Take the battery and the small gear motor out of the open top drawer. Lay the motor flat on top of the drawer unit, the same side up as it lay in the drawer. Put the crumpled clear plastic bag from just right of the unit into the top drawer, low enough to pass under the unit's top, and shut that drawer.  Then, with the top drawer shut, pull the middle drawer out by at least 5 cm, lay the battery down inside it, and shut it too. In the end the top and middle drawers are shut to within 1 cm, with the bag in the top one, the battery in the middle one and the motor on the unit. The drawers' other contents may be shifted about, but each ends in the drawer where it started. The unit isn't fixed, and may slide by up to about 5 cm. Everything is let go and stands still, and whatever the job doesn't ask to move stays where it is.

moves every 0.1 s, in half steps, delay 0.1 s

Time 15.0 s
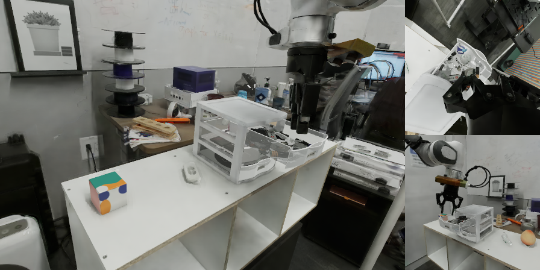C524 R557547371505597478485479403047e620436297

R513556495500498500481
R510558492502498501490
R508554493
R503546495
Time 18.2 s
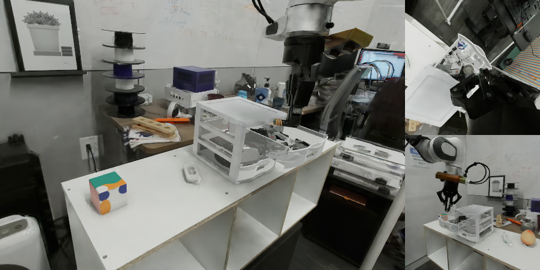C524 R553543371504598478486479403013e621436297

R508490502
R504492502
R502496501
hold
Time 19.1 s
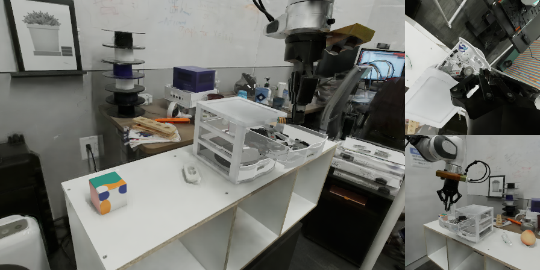C524 R554541372506597478486479403013e620436297

R434506591
R420510606
R411514615
R409520610
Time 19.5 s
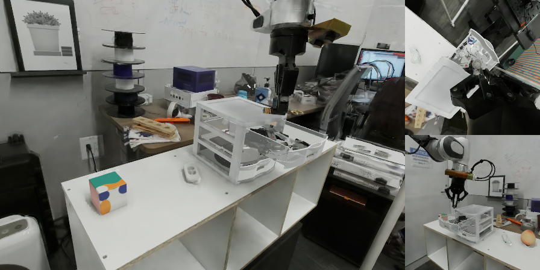C524 R547539383507598480486481403013e613442304

R410526604
R428538575496498505490
R443548551496498505490
R461540526495498506490
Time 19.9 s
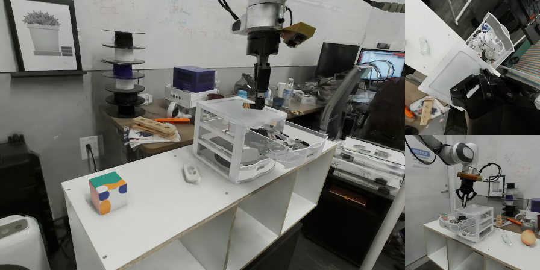C524 R539542397508598480485482403013e604452315

R471524511495498506490
R477508502495498506490
R480502500495498506490
R481504498495498506490
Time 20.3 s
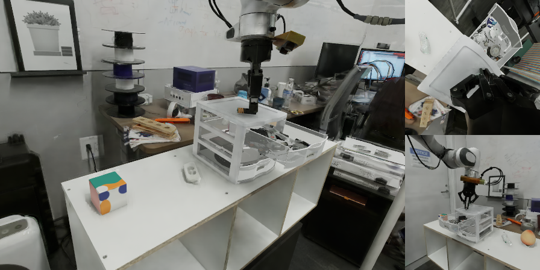C524 R537546399509598480485481403013e601457318

R482506496497498507490
R486508498497498505517
R491508500498496504517
R495504502499496502516
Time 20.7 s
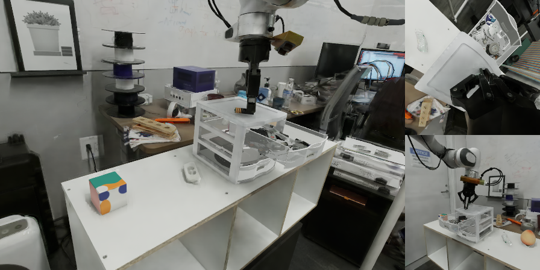C524 R535546399507597478485480403017e601457319

R498502504499498502508
hold
hold
hold
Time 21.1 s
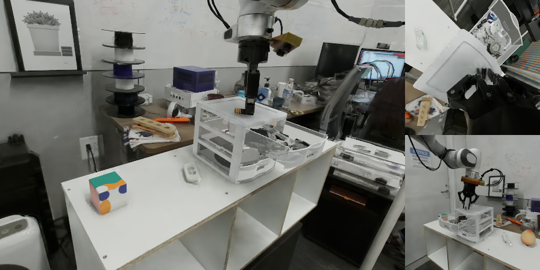C524 R534546399506597478486479403030e601458319

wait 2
R504472495501502498505
R508442493503502499505
R547446471511514496500
R585458449518524495500
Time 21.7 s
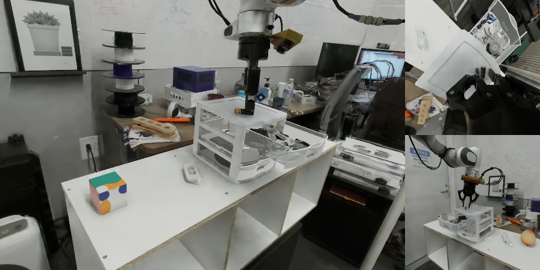C524 R534544399506597478486479403035e602457318

R622478427524534491512
R642496412527538488512
R649508397530540487509
R647516392532540488500
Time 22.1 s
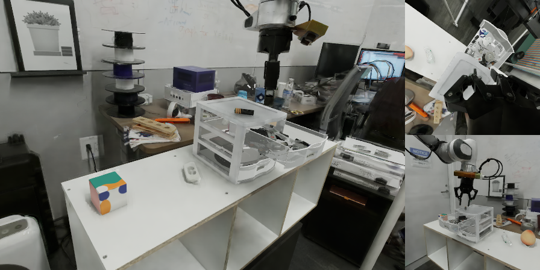C524 R547540394507599486472488405047e610445309

R615538410530534492500
R581554430527530495500
R549556452521520499500
R529552471514512498500
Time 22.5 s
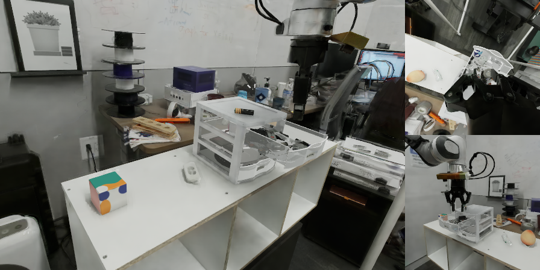C524 R561544384510599495456500410047e621436297

R518532484512506499500
R512516492509504500500
R511504496509504500500
R510500498509504500500
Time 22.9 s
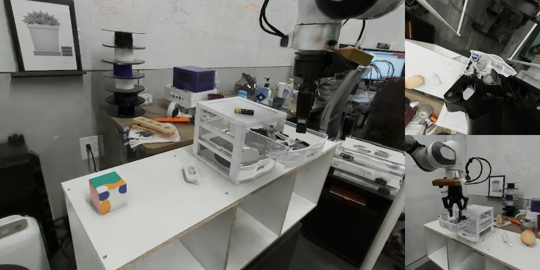C524 R563549382510599497454502411047e623435296

R510500498509504500500
R508500497509504500500
R509500495507502499500
R508498493
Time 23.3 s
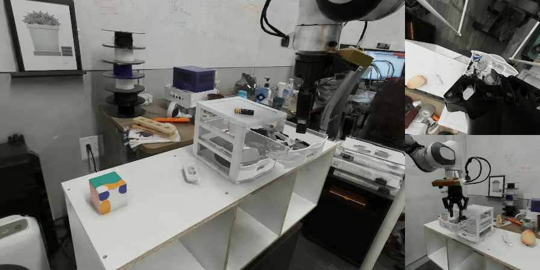C524 R564550382511599499453504412047e623435295

R504498495
R503498497
hold
hold
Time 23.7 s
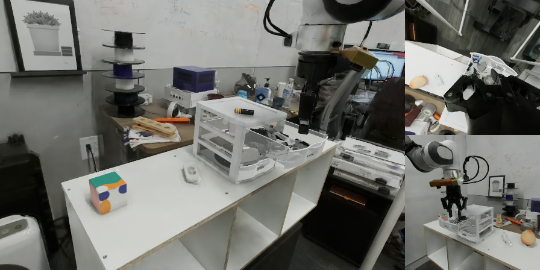C524 R565549381511599500453505412047e624434294

hold
R498502504
R497502503
R497502503
R497502503
R498502504
R497502503
R497502503
R498502504
R498502504
R498500504
R497500503
R497498503
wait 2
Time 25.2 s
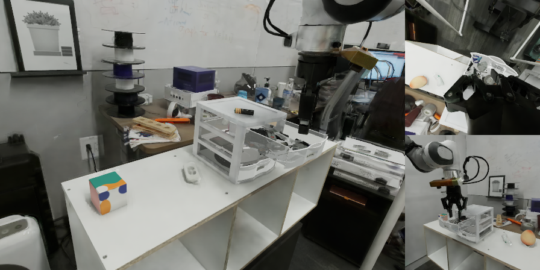C524 R564549381511599501453506412047e624434294

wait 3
R501502498499508502500
R503506497499516502500
R503522497499518502500
R503536497499516502500
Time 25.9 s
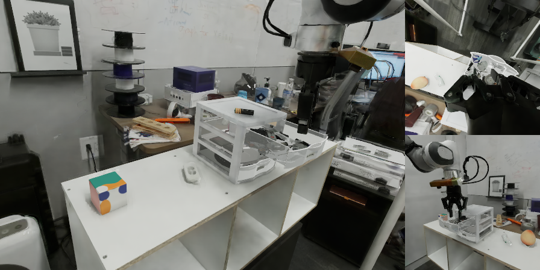C524 R564550382511599501450506414047e624434294

R501552498499510502500
R502562496499508502500
R503560497499506502500
R504554495498506504500
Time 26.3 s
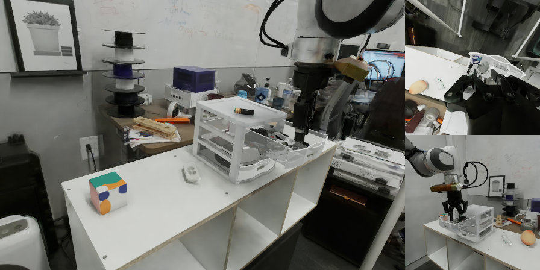C524 R564556382512599500447507415047e621436296

R504536495498504504500
R503518495498504504500
R503506495499504506500
R503502495499504506500
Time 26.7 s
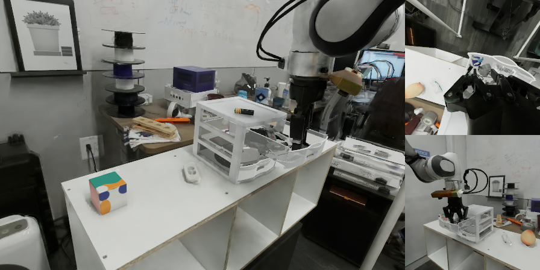C524 R564561382513599500447507415047e619437299

R503500493499504506500
R505500494497504505500
R506500492498504504460
R505500494498502504460
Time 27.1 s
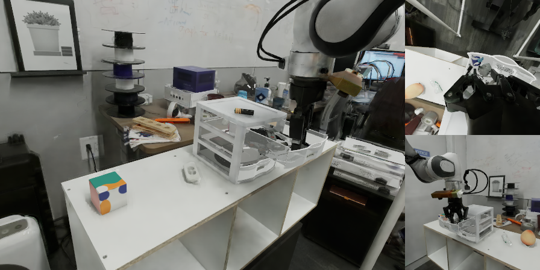C524 R564562382512599500446506416045e619437299

R503498493499502502460
R501496494499500502466
R499478497500500500466
R497460503500498500466
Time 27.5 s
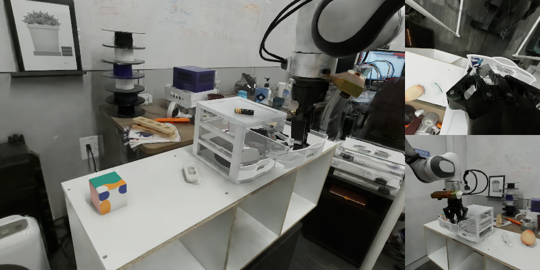C524 R565562382511599499445505417034e620437298

R496434505
R496414505
R496396505
R495386506
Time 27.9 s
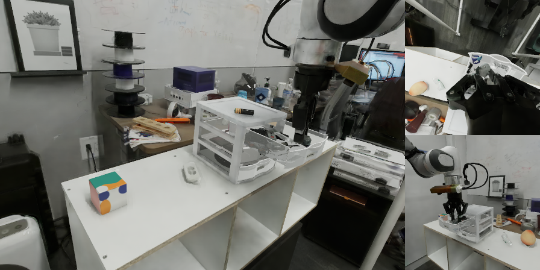C524 R564554382508600501444505417034e623435296

R497416505498498495490
R500450504496498494490
R504482502497498492490
R504498502495498491490
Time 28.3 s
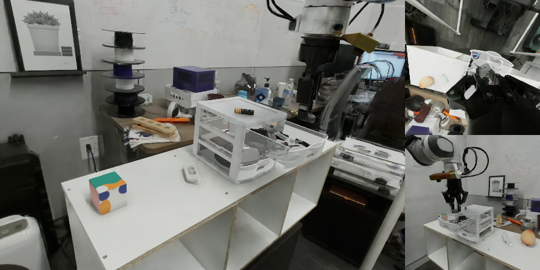C524 R563542383507600501444505417034e626433292

R504502502497498492490
R503500503497498492490
R499500506497496492490
R498500508498498495490
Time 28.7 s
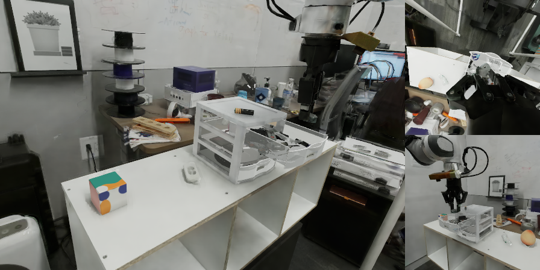C524 R563542382508600500444504417034e626433292

R498500508
R501502507
R503500503
hold
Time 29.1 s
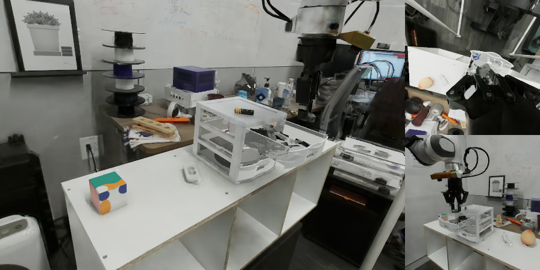C524 R563542383510599499445505417034e625434294

hold
hold
hold
hold
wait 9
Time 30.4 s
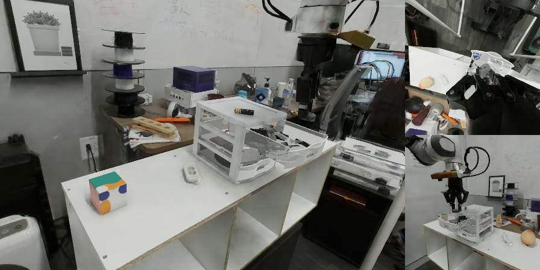C524 R563541383510599499445505417034e624434294

hold
R502502496
R485502517
R471502539
R447500570
R428504599
R412510618
R402516626
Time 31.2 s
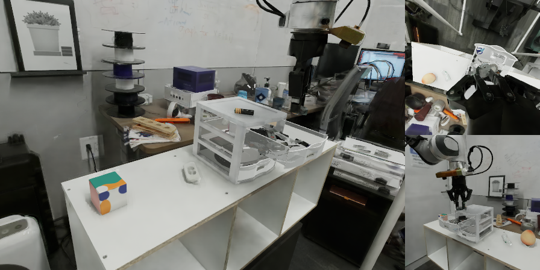C524 R559539391510599501445506416034e620437298

R400524626
R400528621
R419542595
R436554567
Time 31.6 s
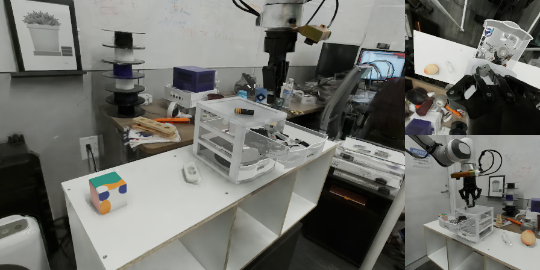C524 R549540406511599501445507417034e609445309

R453546540
R464532521
R471516511
R473508505
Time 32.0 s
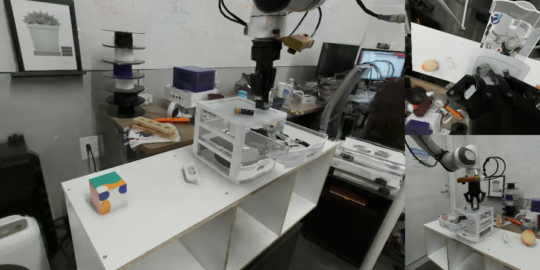C524 R545546412512599501445507417034e604452315

R476506504
R477510502
R482512505497500503516
R487514505499500502516
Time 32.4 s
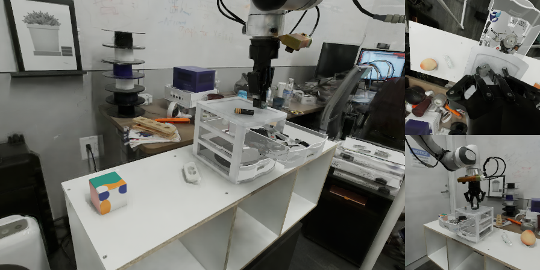C524 R543545413511599500445506417034e603453316

R494510504500500500516
R497504501500500500510
hold
hold
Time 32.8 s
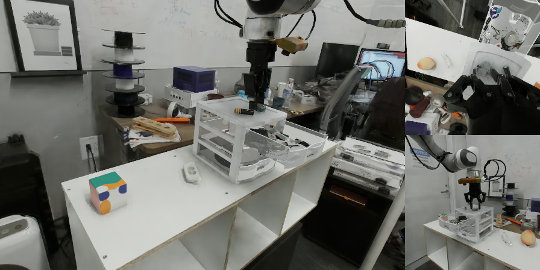C524 R542547413510599499445505417050e602455317

R501498498
R502498496
R502498496
R502498496
R502498496
R502498496
R502498496
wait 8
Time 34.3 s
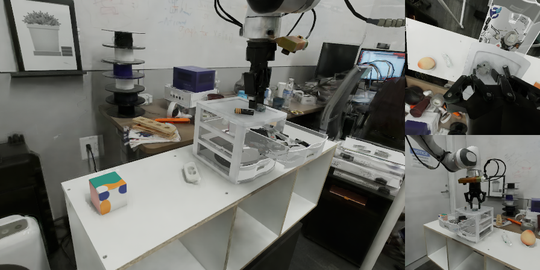C524 R542546413510599499445505417050e603455317

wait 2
R505470503500498500505
R506440507500498500505
R531440547501492503500
R554452587500486504500
R576476621500482504500
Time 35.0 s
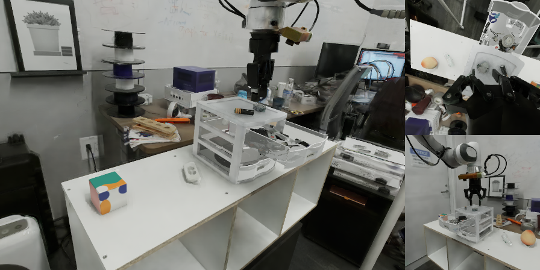C524 R544540415510600499447505416055e604454317

R583498640499480506500
R575512647499478506509
R566520647499476506509
R557534643499474506506
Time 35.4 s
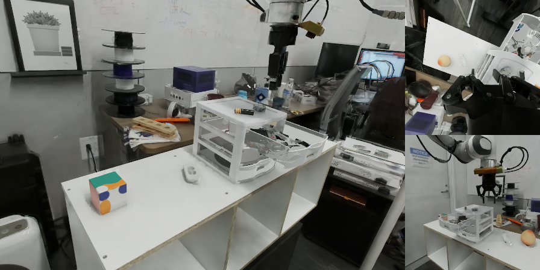C524 R559536432507600500455503411061e609458325

R552548641499474506500
R531588609501474507500
R513626581501474507500
R494652550501474507500
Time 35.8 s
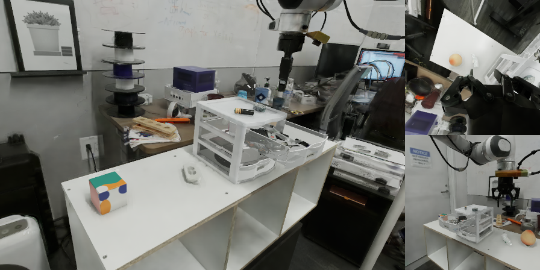C524 R570543448503600498465500406064e611471336

R481658535504476506500
R480642528506484505500
R485624522506490505500
R490590517506494505500
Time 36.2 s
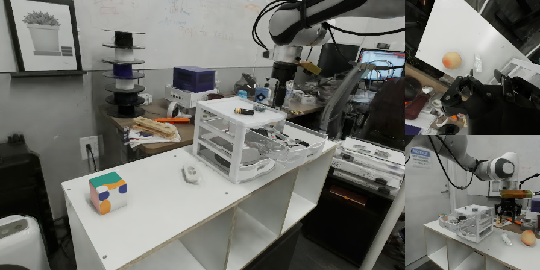C524 R569565451502600497475498403064e611479341

R494564517505496504500
R494536517505498503500
R494520517505498503500
R494514517505498503500
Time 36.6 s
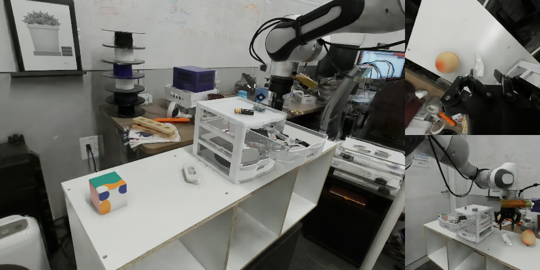C524 R569574451502600497476498403064e610482342

R494512517505498503500
R494512517505498503500
R494512517505498503500
R495512515
R497512512
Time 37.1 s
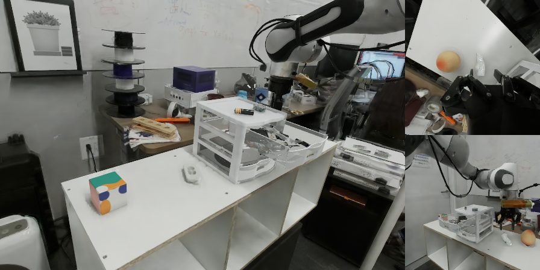C524 R569574452501600499477499403064e610483342

R497508507
R497502505
R498498504
R498496504
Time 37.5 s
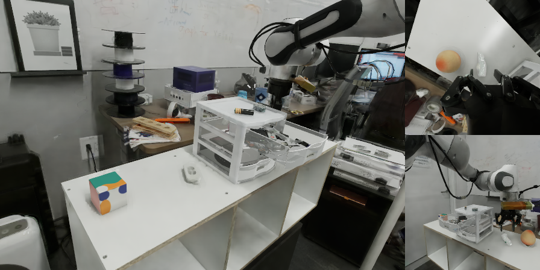C524 R569576452501600500477500403064e610484343

hold
hold
hold
hold
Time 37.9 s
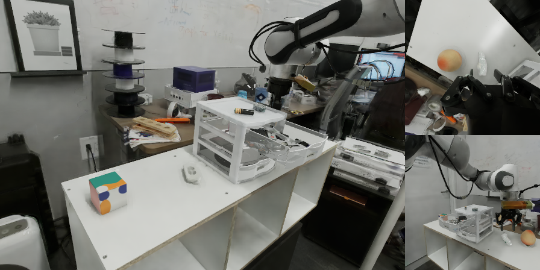C524 R568575453500600500477500403064e610484343

hold
hold
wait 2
R500520496500496500500
R500540496500492500500
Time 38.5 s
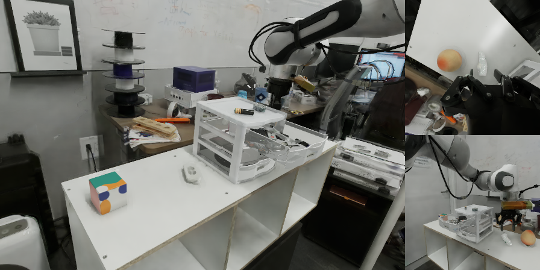C524 R568576453500600500477500403064e610484343

R500560496500492500500
R501570498
R502564501
R501552503
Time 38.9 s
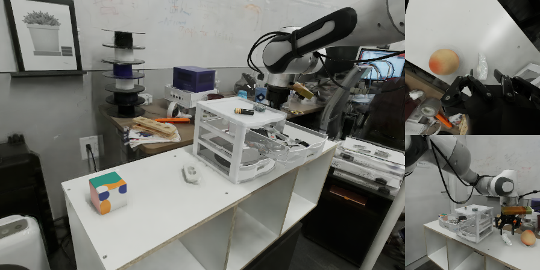C524 R568583452501600499480499402064e610487344

R498530504
R498512504
R497502505
R497498505
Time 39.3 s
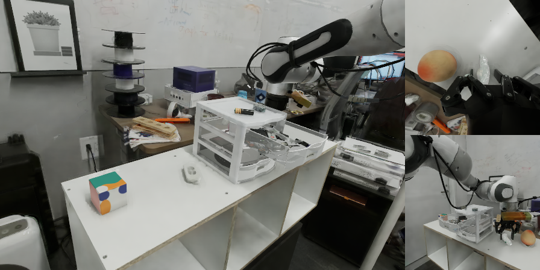C524 R568589452501600499481499402064e609490344

R498498504
R498498504
R499498502502500501460
R501500498500500500460
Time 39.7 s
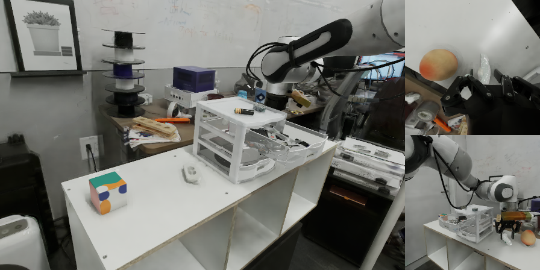C524 R568588453500600500481500402063e609490344

R501500498500500500460
R502500496500500500460
R503502497500500500460
R503502497500500500467
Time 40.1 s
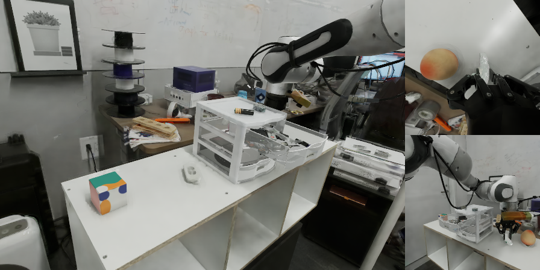C524 R568588453500600500481500402030e610490344

R505468494500500500474
R508434488500500500474
R509388485498500499474
R514354480
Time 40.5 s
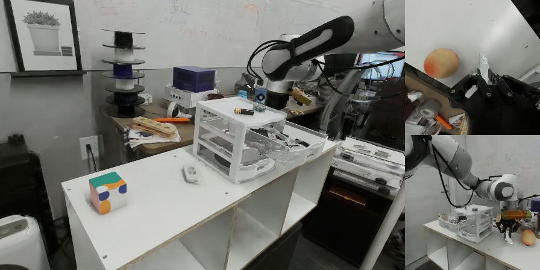C524 R568585454499600501481501402027e610487344

R514382475
R514426474495500496490
R515472476494500495490
R515500478494500495490
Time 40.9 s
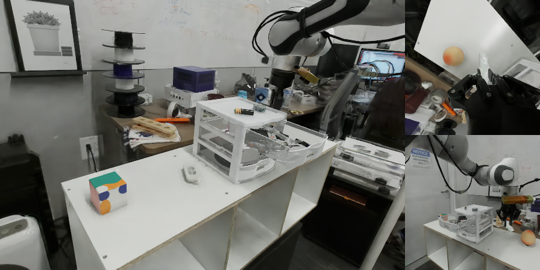C524 R568568453498600503480502402027e611479341

R511506481494498495490
R509502485495498496490
R507496490
R505492494
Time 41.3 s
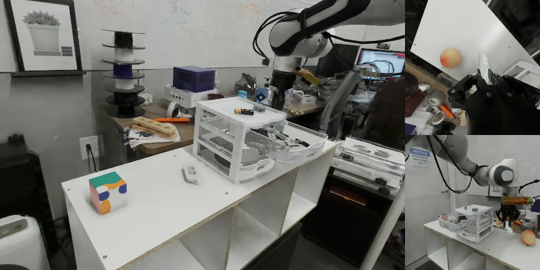C524 R569569452499600500481500402027e611478341

R504490495
R503492499
R501496498
hold
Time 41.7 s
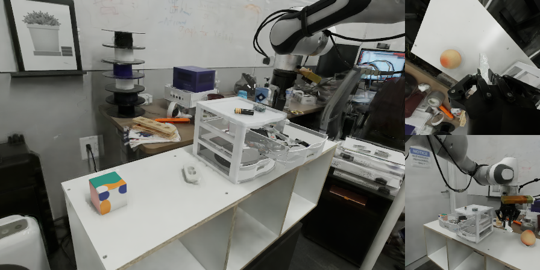C524 R570568451500600500481500402027e612477341

hold
hold
hold
hold
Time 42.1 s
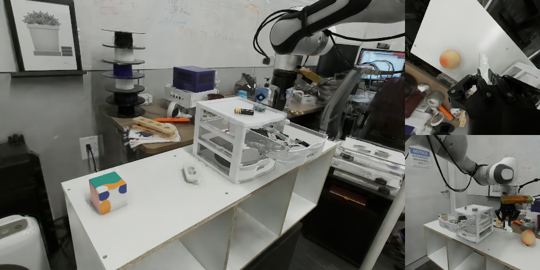C524 R570568451500600500481500402027e612477340

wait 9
R502472496500492500490
R504444491500484500490
R507404479500472500490
R512376464498464499490
R513362444496456500490
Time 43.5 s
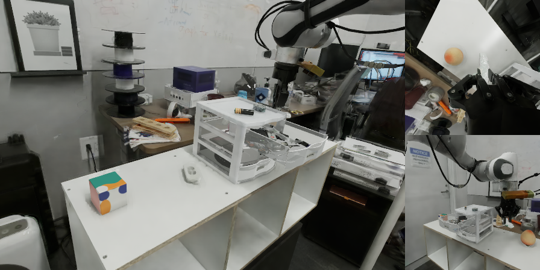C524 R570560451500600502489502401027e612473338

R511362428496452500490
R506390397494448499490
R502418373494446499490
R497454349494448499490
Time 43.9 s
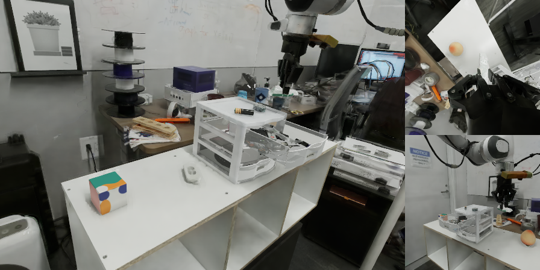C524 R570540443500600503513503401026e616460330

R494476336494450499490
R491490335498452499490
R490496337500452500490
R489504338502454501490
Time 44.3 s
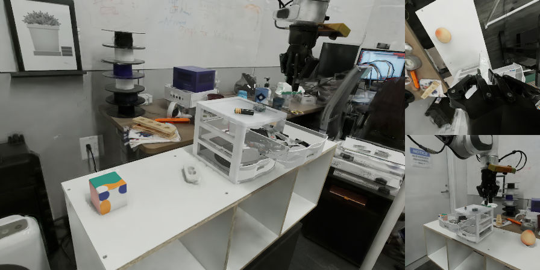C524 R567535421501600499537499407026e620446316

R489508343503454503490
R487516348503454503490
R486522355503454503490
R483532364505456503490
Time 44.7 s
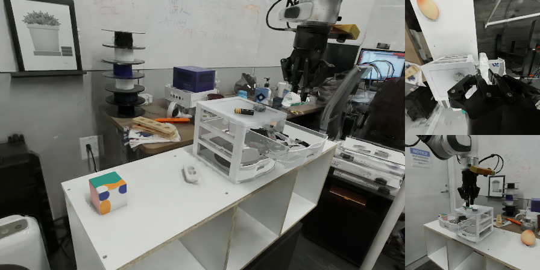C524 R564537398501600498557497418026e625437302

R482540373505458504490
R489558415505470504490
R495574454505482504490
R499576488503490503490
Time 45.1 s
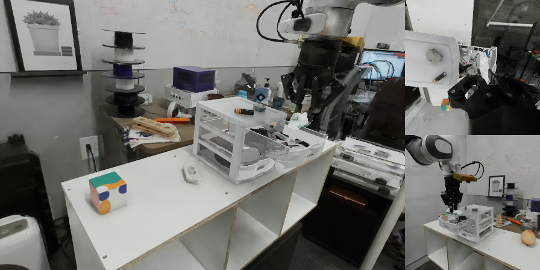C524 R561546377502600499572498431026e628433292

R499572506503494503490
R494560517
R490550522
R489532524
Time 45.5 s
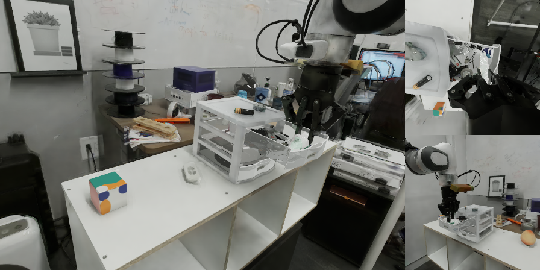C524 R562555375501600499574498432026e627433293

R489518524
R489506524
R489500524
R489498524501500503517
